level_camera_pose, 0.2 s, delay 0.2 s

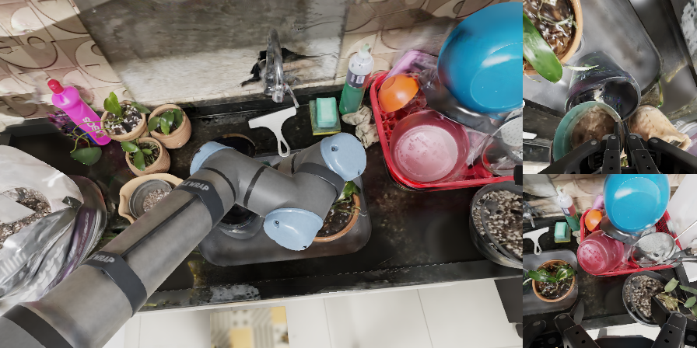R 386 481 208, 4 89 45, 100 -3 -3, 87. L -69 737 287, -54 83 13, -56 -24 -79, 7. Camera 895, -6 91 41, 100 7 0
R596620302504589545600497497087 L483684322446583513444476421007

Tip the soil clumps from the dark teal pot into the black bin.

L464677320433574500438443446000
